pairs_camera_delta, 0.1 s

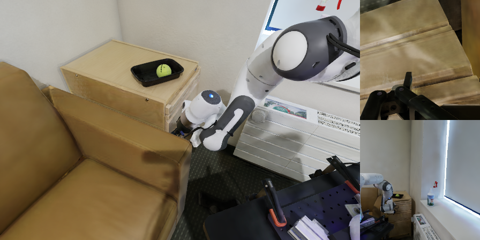R -27 82 931, -40 48 78, -65 46 -61, 89. Camera 483, 5 -72 -70

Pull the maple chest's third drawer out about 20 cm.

position x=+55 y=-6 z=+3 rotation rx=+0.2 ry=+2.7 rz=-1.8
